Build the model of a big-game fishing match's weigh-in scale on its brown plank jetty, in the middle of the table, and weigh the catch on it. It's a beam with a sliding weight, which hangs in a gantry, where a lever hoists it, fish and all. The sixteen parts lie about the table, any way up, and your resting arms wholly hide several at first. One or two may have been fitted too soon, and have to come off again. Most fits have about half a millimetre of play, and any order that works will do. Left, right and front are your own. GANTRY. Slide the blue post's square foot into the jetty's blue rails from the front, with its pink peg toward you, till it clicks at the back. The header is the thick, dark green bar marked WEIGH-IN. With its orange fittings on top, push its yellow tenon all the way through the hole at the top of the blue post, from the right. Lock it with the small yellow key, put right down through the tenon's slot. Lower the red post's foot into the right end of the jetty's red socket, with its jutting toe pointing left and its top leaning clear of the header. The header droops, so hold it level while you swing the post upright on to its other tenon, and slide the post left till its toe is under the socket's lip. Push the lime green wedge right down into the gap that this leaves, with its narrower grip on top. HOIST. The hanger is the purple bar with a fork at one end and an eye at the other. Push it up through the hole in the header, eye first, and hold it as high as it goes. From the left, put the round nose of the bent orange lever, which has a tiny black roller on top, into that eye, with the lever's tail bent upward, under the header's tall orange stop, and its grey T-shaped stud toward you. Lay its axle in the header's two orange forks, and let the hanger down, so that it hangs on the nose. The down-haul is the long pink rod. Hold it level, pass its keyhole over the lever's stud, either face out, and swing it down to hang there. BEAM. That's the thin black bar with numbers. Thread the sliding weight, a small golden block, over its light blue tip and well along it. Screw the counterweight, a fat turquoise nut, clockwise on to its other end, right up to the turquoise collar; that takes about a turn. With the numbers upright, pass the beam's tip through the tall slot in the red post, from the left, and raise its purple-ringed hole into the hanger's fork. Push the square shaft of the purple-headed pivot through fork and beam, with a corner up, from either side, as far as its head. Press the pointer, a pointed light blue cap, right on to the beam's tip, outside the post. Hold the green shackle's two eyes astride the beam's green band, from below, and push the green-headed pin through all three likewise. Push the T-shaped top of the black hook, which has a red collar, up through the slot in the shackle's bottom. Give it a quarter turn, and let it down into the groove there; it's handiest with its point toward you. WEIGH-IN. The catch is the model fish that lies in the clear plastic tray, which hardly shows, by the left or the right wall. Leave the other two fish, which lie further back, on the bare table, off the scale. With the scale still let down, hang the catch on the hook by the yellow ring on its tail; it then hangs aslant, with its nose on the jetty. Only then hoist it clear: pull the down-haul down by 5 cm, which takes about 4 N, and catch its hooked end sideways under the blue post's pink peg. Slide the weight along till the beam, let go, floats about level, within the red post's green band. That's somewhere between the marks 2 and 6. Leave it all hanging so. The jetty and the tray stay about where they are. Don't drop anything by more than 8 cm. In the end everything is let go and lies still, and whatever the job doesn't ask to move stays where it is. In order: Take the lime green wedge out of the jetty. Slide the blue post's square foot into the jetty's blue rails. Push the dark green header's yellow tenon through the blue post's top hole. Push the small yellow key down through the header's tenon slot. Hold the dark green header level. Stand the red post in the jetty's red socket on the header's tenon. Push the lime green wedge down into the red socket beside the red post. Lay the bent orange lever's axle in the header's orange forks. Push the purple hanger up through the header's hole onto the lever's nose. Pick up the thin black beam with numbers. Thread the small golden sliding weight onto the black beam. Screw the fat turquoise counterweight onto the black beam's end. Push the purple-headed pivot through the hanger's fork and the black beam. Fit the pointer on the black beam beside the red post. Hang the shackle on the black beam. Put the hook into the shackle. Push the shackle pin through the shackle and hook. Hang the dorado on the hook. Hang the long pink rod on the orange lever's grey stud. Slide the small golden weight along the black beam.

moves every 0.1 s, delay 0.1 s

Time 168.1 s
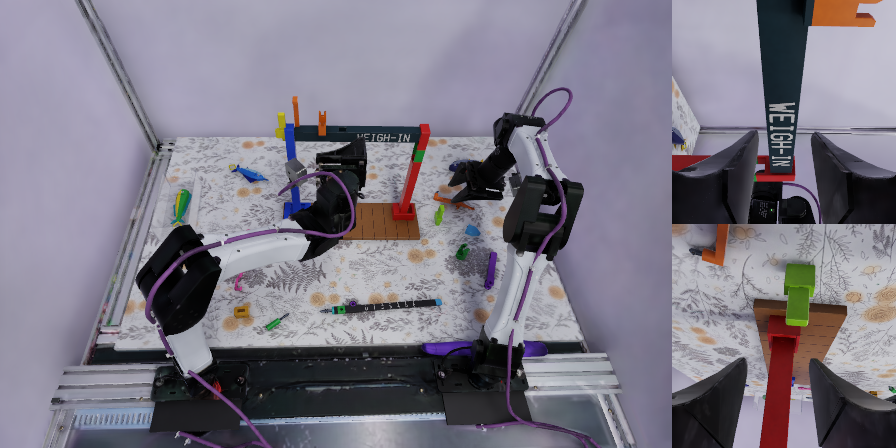C555 R583698413476597506500507400048 L515644402499500600499400500041

R496511489493500502500
R496505491495500502500
R497500495
R498499498
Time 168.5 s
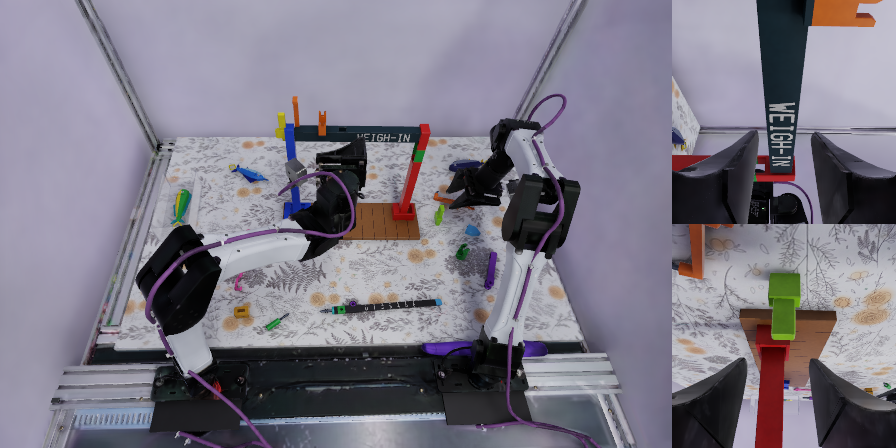C555 R582701410474597500500500400048 L515644402499500600499400500041

hold
hold
hold
hold
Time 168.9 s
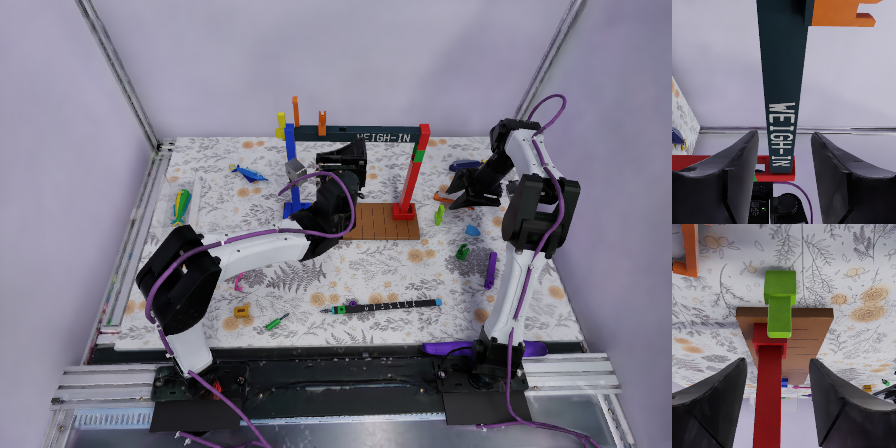C555 R582701410474596500500500400048 L515644402499500600499400500041

R498506501
R496513501
R496513501
R496514504
R498512507504500500500
R498513507504500500500
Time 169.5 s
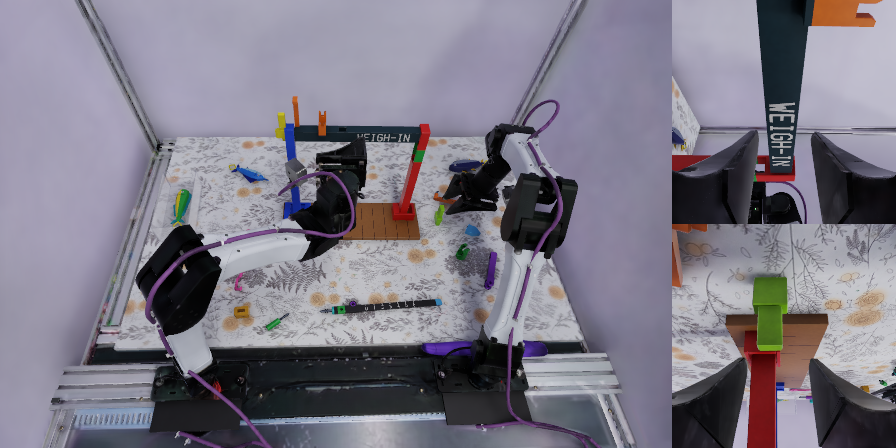C555 R580705408473596497500497400048 L515644402499500600499400500041

R499509507504500500500
R499506508504499500500
R498506508504499500500
R498509506503499500500
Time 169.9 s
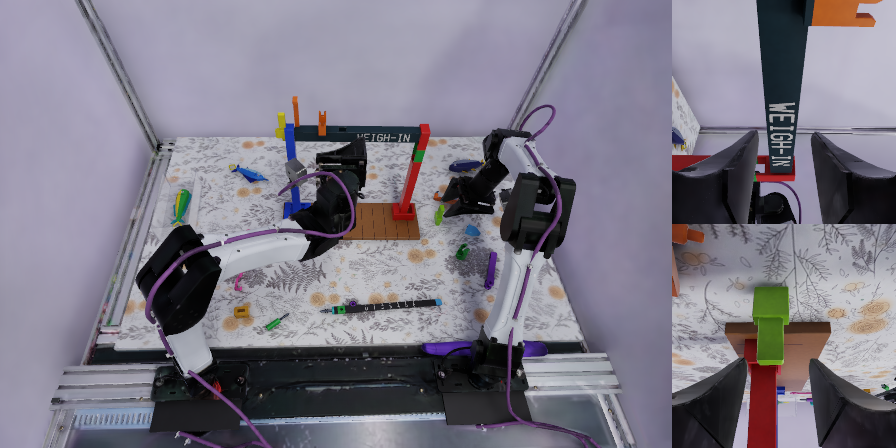C555 R580707409473596498500498400048 L515644402499500600499400500041

R497511505
R498511505
R499508506
R500505506503500500500
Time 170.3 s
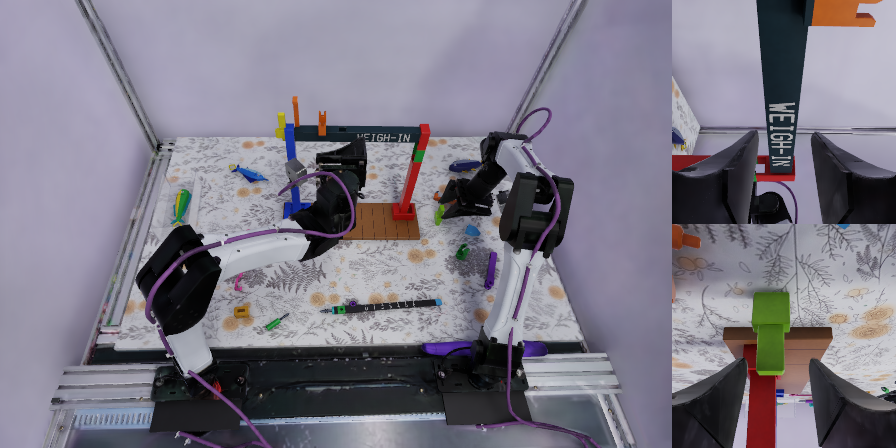C555 R579710408472596498501498400048 L515644402499500600499400500041

R500503506503500500500
R500502505
R501502504
R501502504
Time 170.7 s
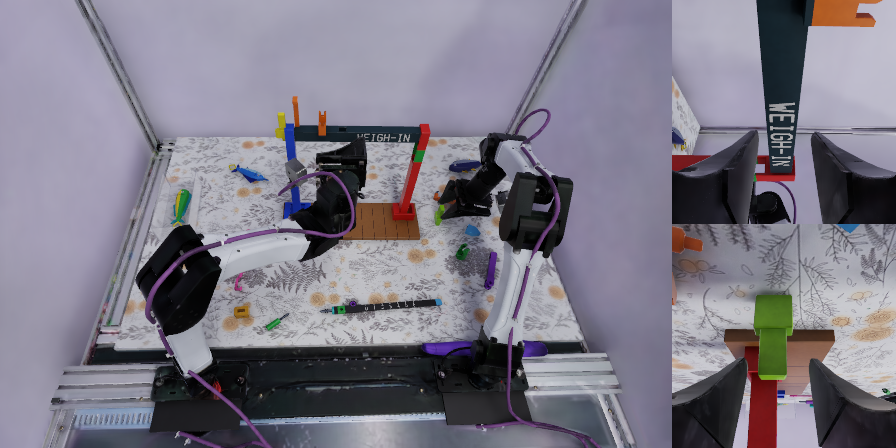C555 R579710409472596498501499400048 L515644402499500600499400500041

R501501504
R501500503
R501499502
hold
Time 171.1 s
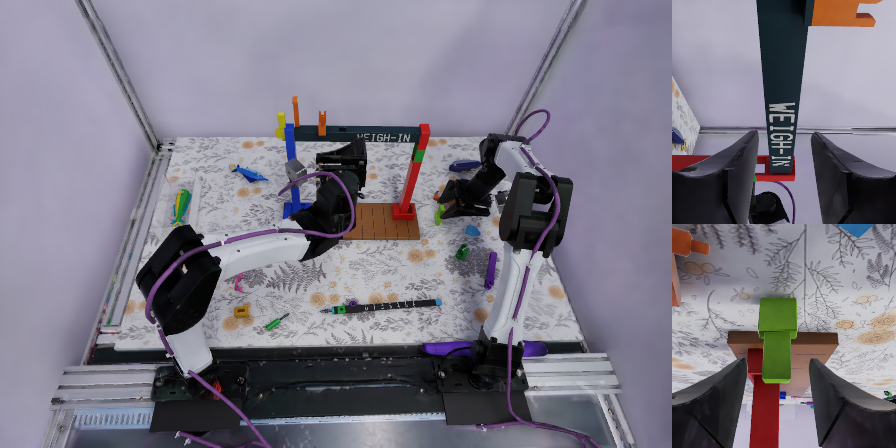C555 R579711410472596500501500400048 L515644402499500600499400500041

hold
hold
R500499500500500500460
R500499500500500500460
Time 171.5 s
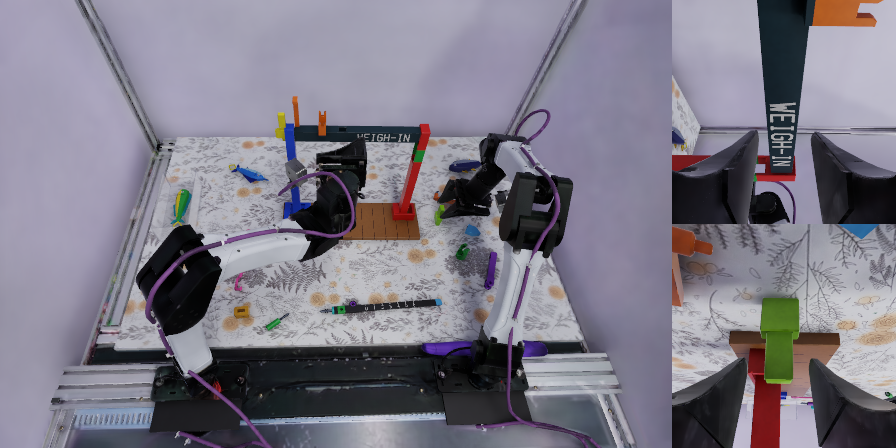C555 R579711410472596500501500400037 L515644402499500600499400500041

R500499500500500500464
R500499500500500500482
R500499500500500500482
R500499500500500500482
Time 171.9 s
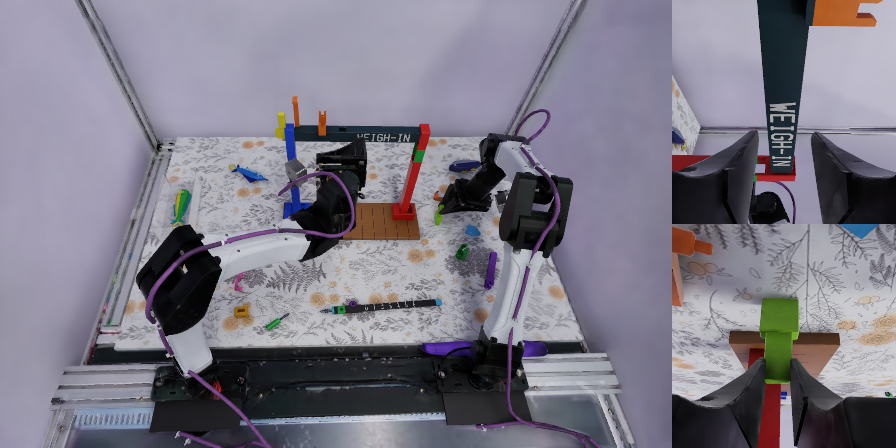C555 R579711410472596500501500400019 L515644402499500600499400500041

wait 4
R498485500
R495470500
R482463503
R470461506501500499490
R459465504
R468474501
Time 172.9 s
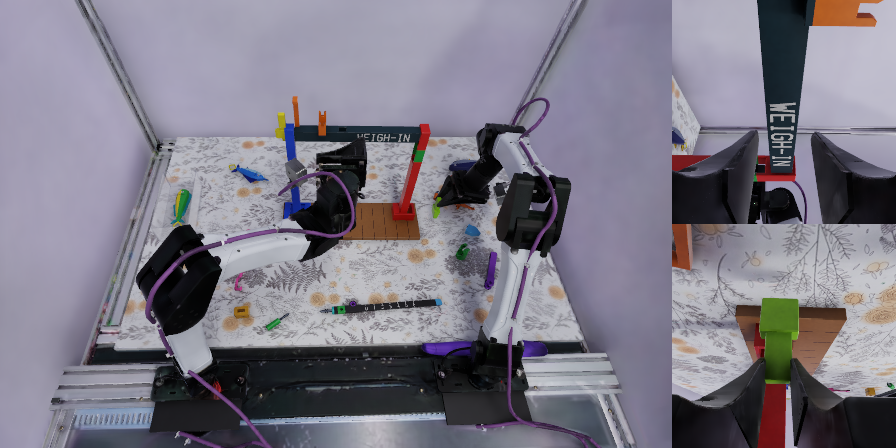C555 R572703412473596500503501400019 L515644402499500600499400500041

R474475502499502499490
R480478503500504498490
R480478504500504498490
R479483503500502498490
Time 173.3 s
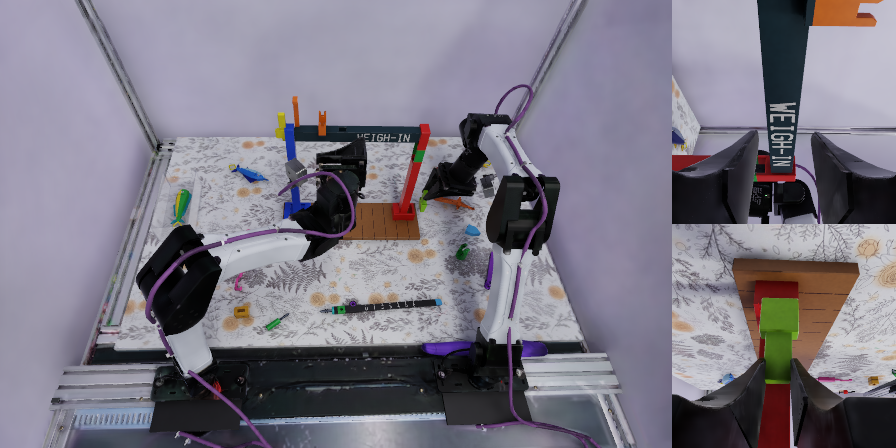C555 R563697413473596500502501400019 L515644402499500600499400500041

R481486502
R490495502
R497504501498502498490
R500511501498502498490
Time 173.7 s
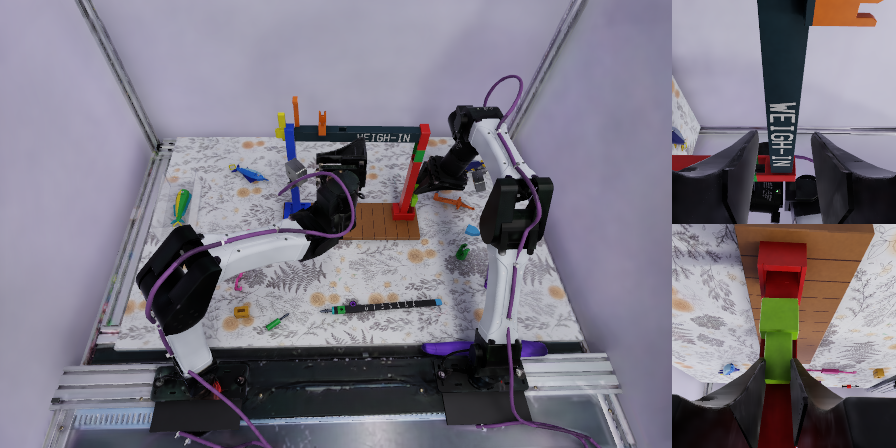C555 R558693413473596501502502400019 L515644402499500600499400500041

R500513501498502498490
R499515501
R499516501
R499514502
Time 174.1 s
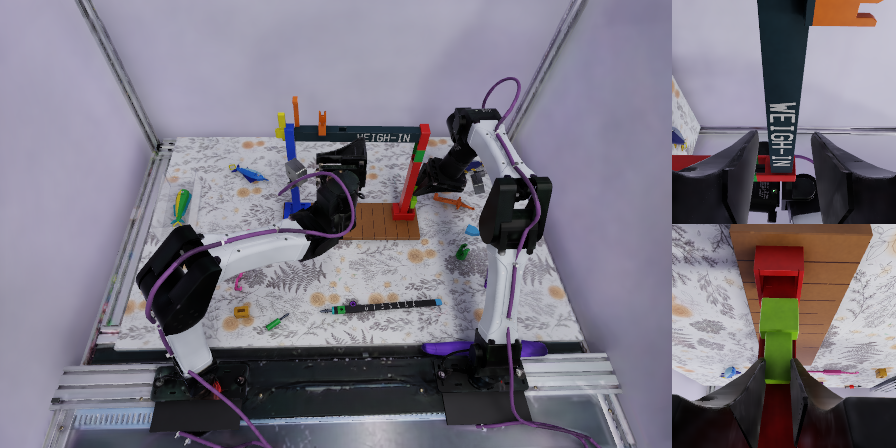C555 R558696412473596500500500400019 L515644402499500600499400500041

R500510503
R500507503
R500506503
R500506502
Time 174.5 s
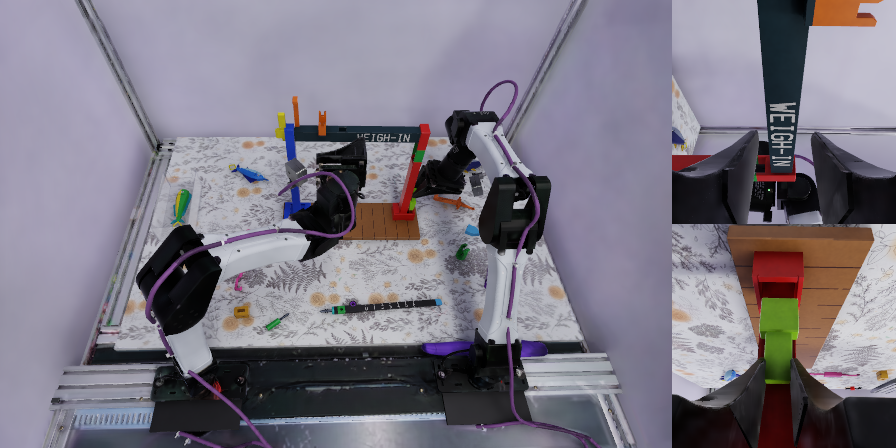C555 R558697413473596500500500400019 L515644402499500600499400500041

R500506502
R500506501
R500505501
R500504500
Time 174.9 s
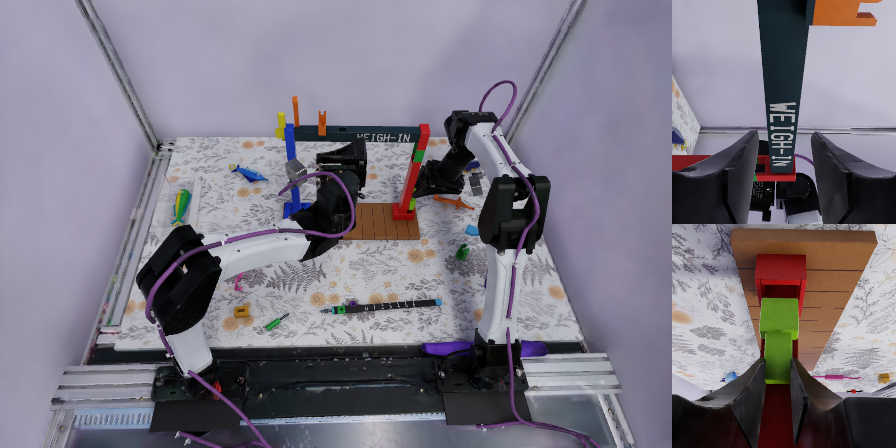C555 R557698413474597500500500400019 L515644402499500600499400500041

hold
hold
hold
hold
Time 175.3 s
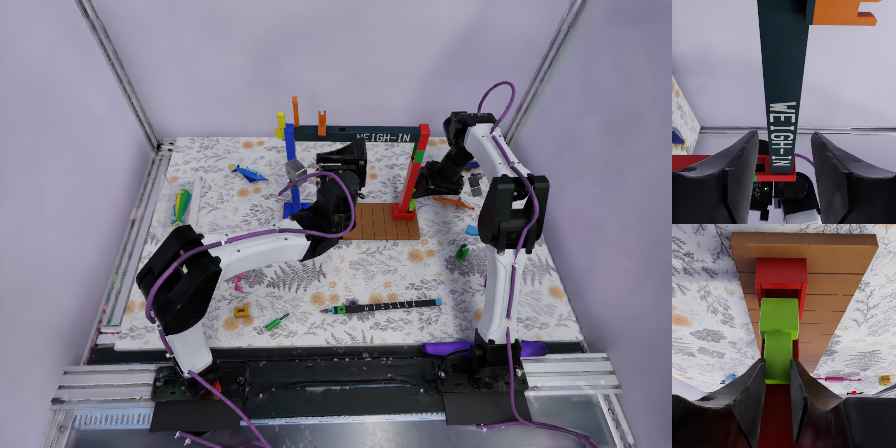C555 R557698413474597500500500400019 L515644402499500600499400500041

R500501500
R499503500499500499490
R499503500
R500503500
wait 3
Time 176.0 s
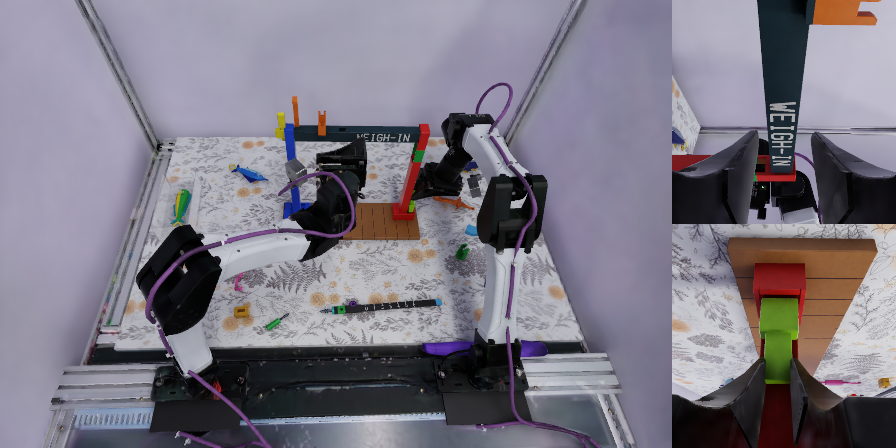C555 R557700413475597499500499400020 L515644402499500600499400500041

R500498500
R500498500
R500498500
R500498500
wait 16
R500499500
R500500500
R500501500
R500502500
R500503500
R500504500
R500505500
R500506500
R500508500
R500510500
R500512500
R500513501
R500511500
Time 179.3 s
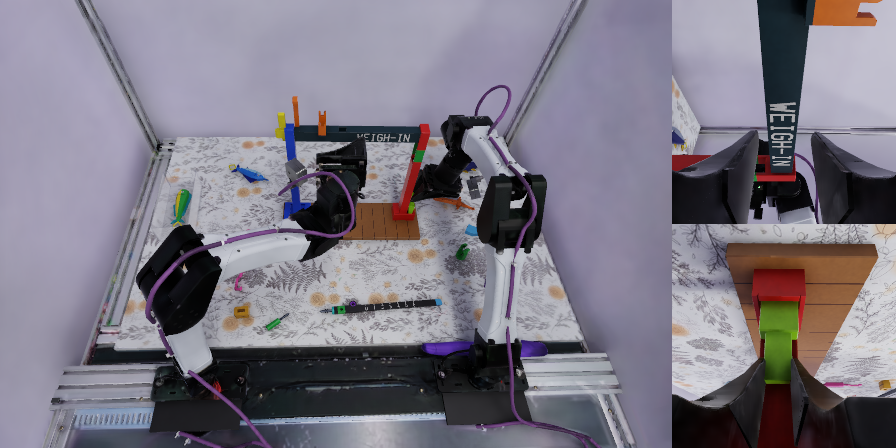C555 R557702413475597499500499400020 L515644402499500600499400500041

R500511500
R500512500
R500511500
R500511500
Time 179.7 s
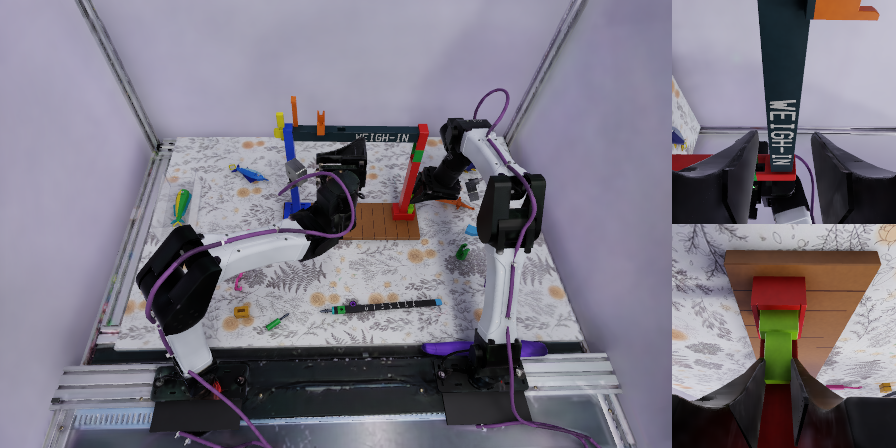C555 R557704413475597499500499400020 L515644402499500600499400500041

R500511500
R500511500
R500511500
R500511499
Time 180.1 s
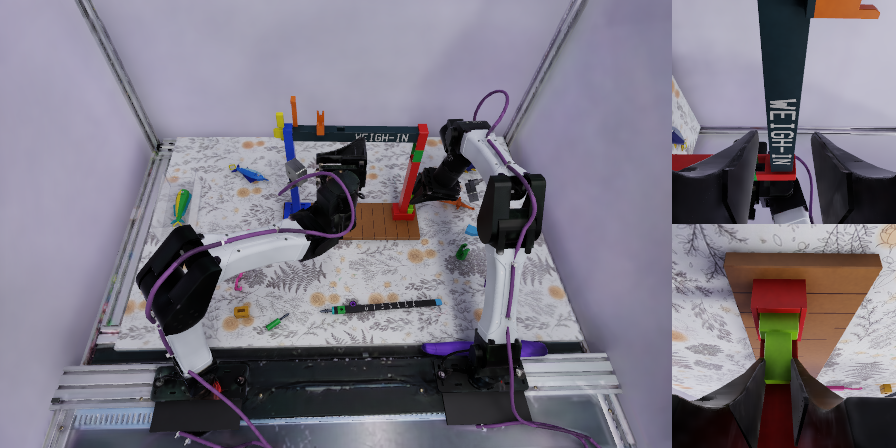C555 R557704413475597499500499400020 L515644402499500600499400500041

R500511499
R500511499
R500510499
R500511499
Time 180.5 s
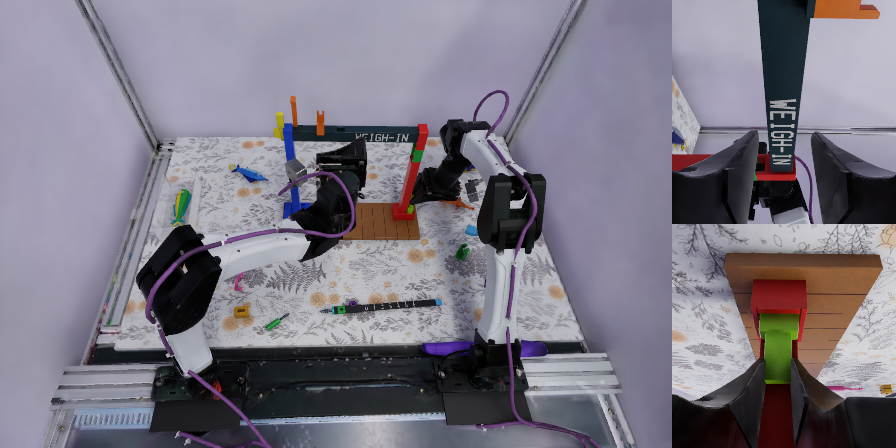C555 R557704413475597500500500400020 L515644402499500600499400500041

R500510499
R500506500
R500503500
R500503500
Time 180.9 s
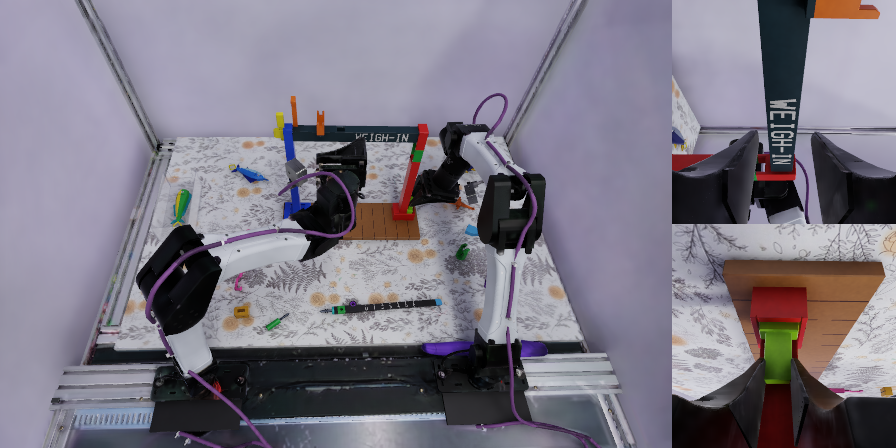C555 R557706413475597500500500400020 L515644402499500600499400500041

R500503500
R500501500
R500499500
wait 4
R500499500500500500514
R500499500500500500514
R500499500500500500513
hold
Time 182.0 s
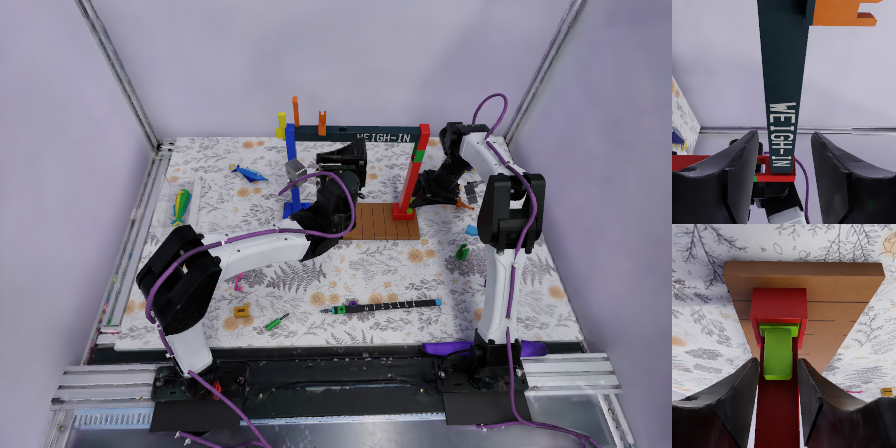C555 R557706413475597500500500400032 L515644402499500600499400500041

R501498500
R501498501
R501497501
R501497501
R501498501
hold
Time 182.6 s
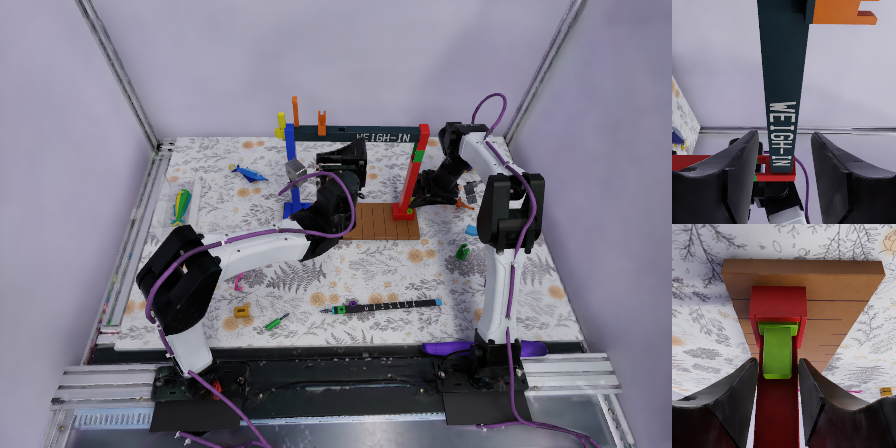C555 R557706413475597499500500400032 L515644402499500600499400500041

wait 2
R504489500
R506479500
R508470500
R510467498
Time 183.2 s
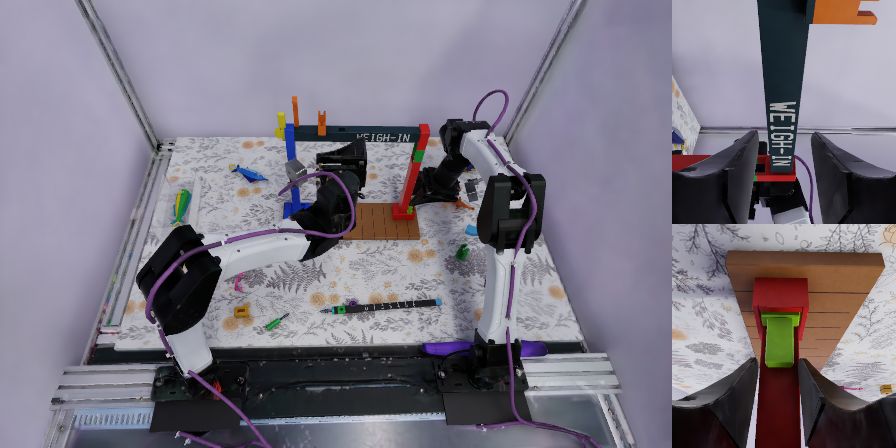C555 R557701414475597500500501400032 L515644402499500600499400500041

R509478497
R505490494
R502501492497498500500
R501504494498498500500
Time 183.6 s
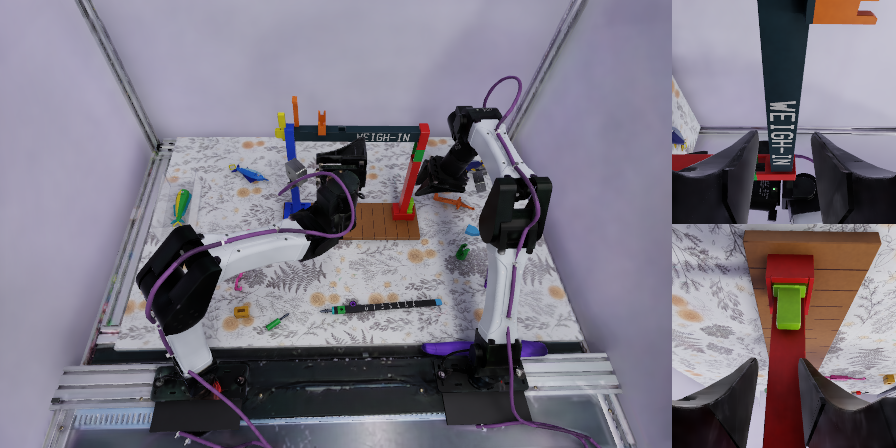C555 R559695414475597501498501400032 L515644402499500600499400500041

R501504496
R501504496
R501504497
R501503497
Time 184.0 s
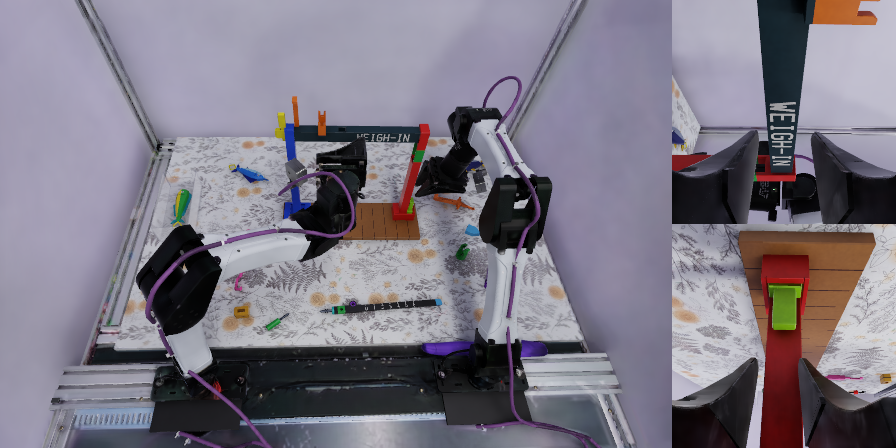C555 R559695413475597501500501400032 L515644402499500600499400500041

R501502498
hold
hold
R500498501
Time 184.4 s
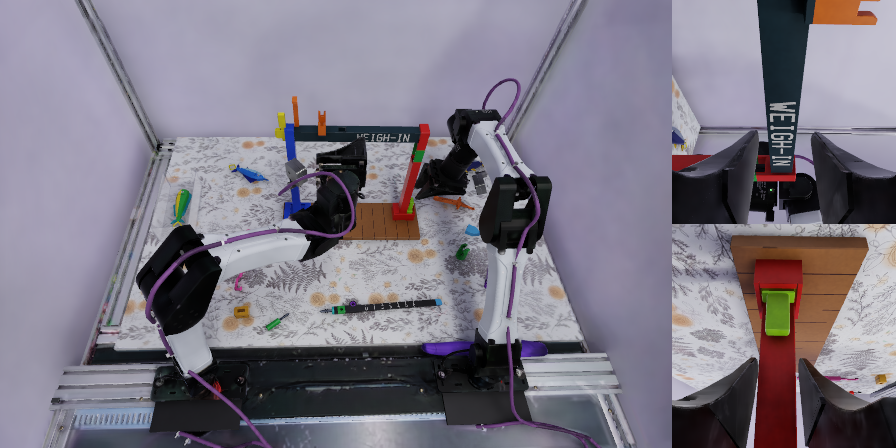C555 R560696412475597499500499400032 L515644402499500600499400500041

R499498502
R499498502
R499498502
R500498502
R499498501
R500498501
R499498501
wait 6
R513502502500503501500
R526506503501505502500
R539510504501508504500
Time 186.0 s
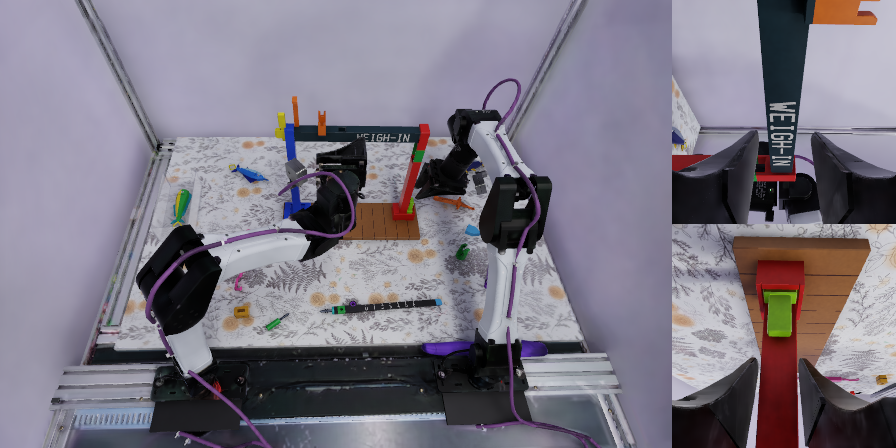C555 R561697413475597500499500400032 L515644402499500600499400500041

R546513504502509505500
R542509506503507505500
R538507507505506505500
R536506508505505505500
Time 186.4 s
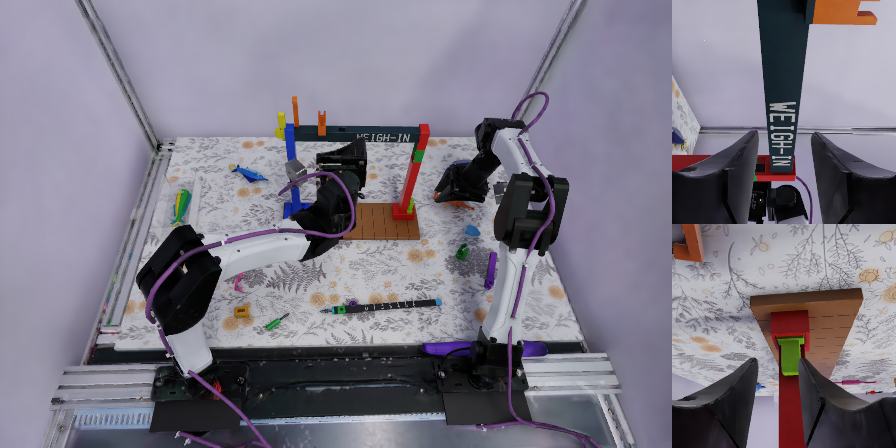C555 R578701415472596503486499401032 L515644402499500600499400500041

R534510506504505505500
R536512505503506505500
R539517505502506506500
R537521504501506506500
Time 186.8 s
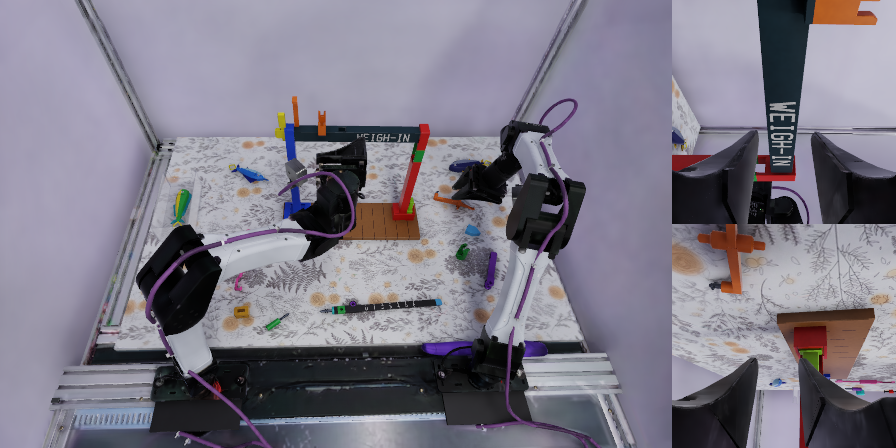C555 R590702417469595511478504403032 L515644402499500600499400500041

R534524504500505506500
R529521505500504506500
R523516506501503505500
R519511508502502504500
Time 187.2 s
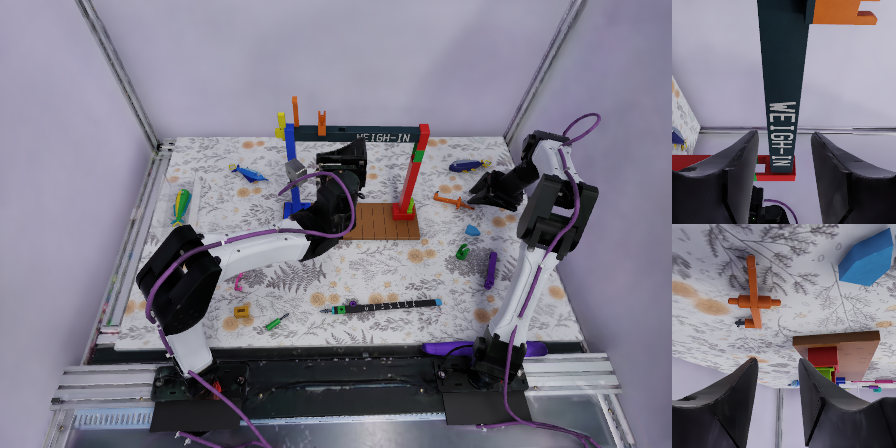C555 R601707417466593512470501405032 L515644402499500600499400500041

R516508507502502504500
R512507507502501503500
R508510505501500503500
R505512505
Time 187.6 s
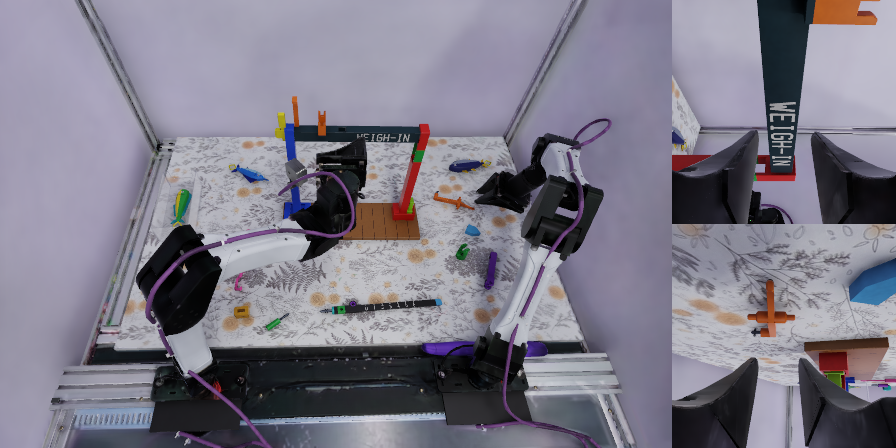C555 R606708419465593514467502406032 L515644402499500600499400500041

R503514505501500503500
R504515506
R504515506
R503515504
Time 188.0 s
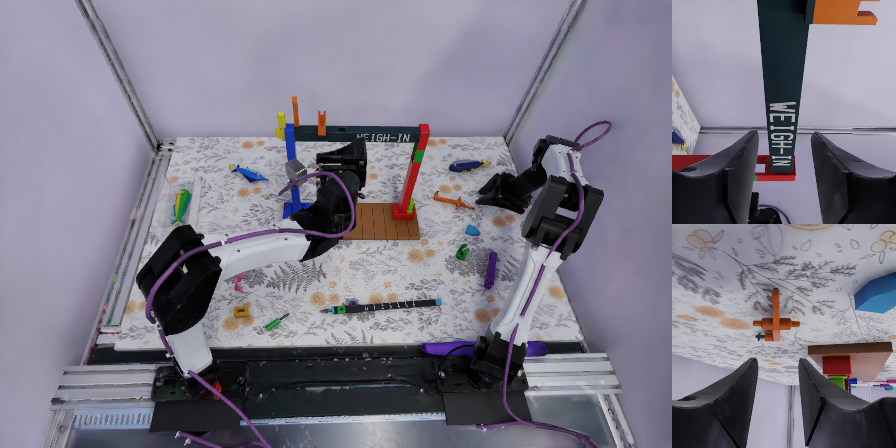C555 R607710420465592516467503406032 L515644402499500600499400500041

R502514502
R501512502
R500509502
R500509501
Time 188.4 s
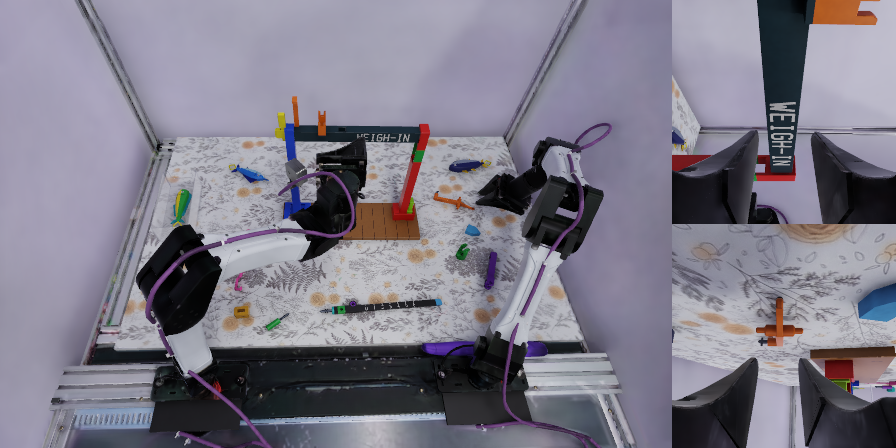C555 R607711420464592516466503406032 L515644402499500600499400500041

R500509501
R500509501
R500508501
R500505501
hold
R500497502
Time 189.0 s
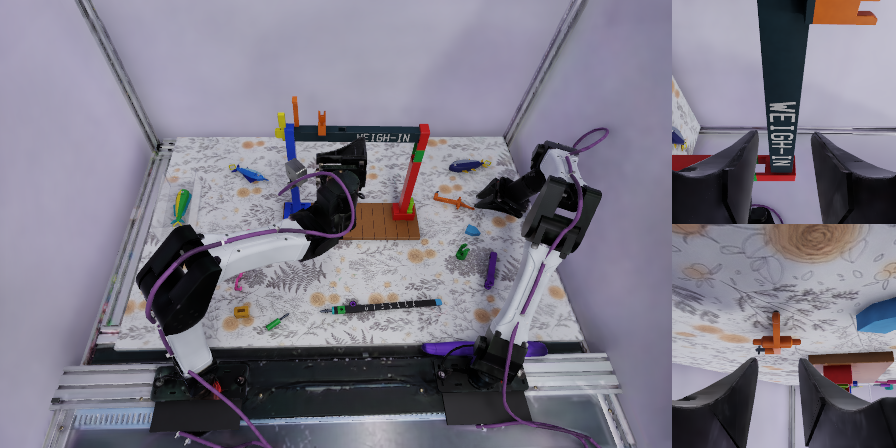C555 R607714420462592514467501406032 L515644402499500600499400500041

R501496502
R501497502
R501497501
hold
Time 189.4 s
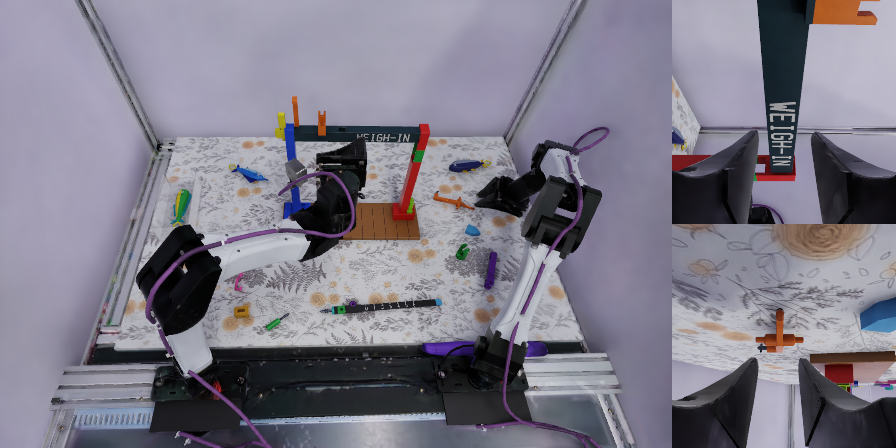C555 R607713420463592515467502406032 L515644402499500600499400500041

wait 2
R496506500
R493512501
R493512501
R492516500
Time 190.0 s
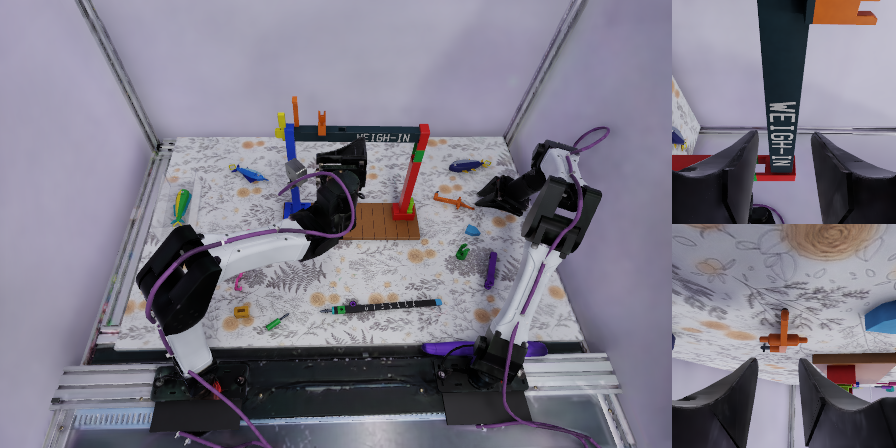C555 R607714421463592516467504406032 L515644402499500600499400500041

R490517500
R489518501
R489516500
R489515500498501501500
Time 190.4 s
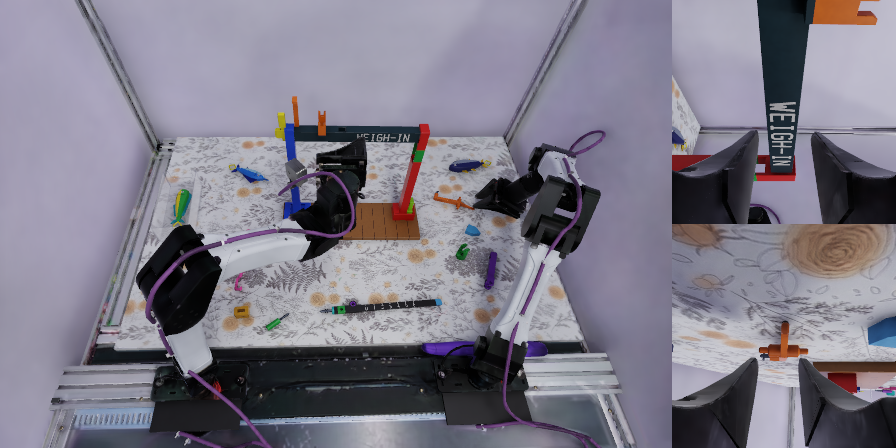C555 R607717422464592517467505406032 L515644402499500600499400500041

R489517499
R488518498497502501500
R488517499
R488516500
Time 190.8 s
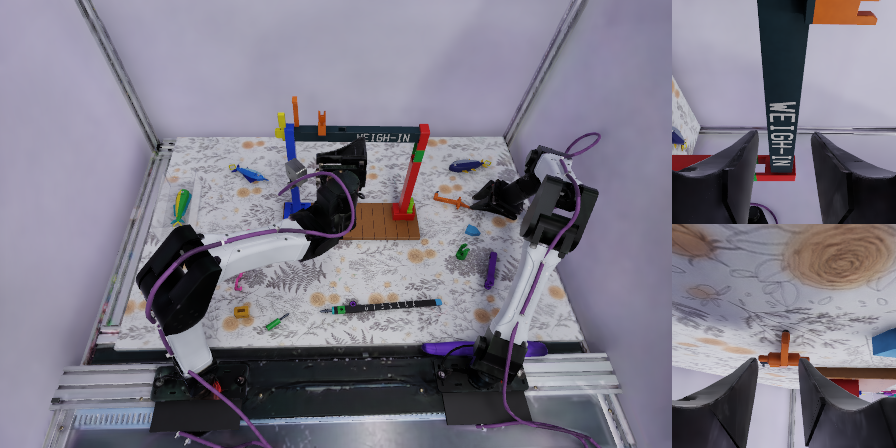C555 R605720422464592517467504406032 L515644402499500600499400500041

R490513500
R492510499
R493510497
R493510496497500501500
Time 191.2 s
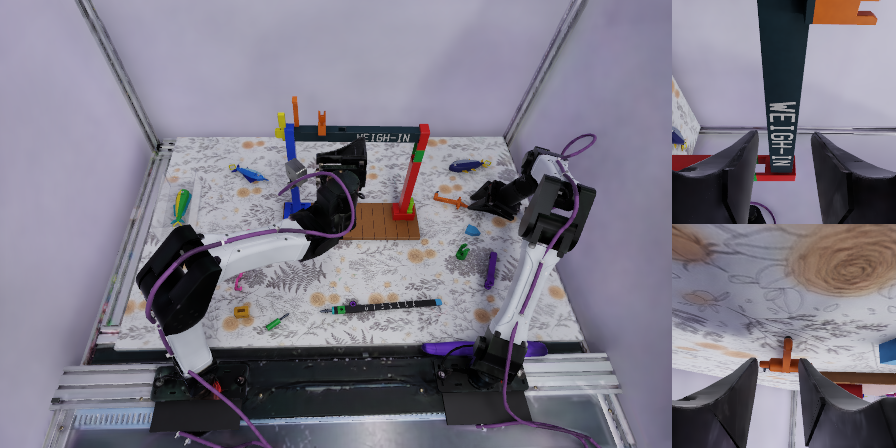C555 R605720423464591518467506406032 L515644402499500600499400500041

R493510496497500501500
R493510496497500501500
R493509496497500501500
R495507497
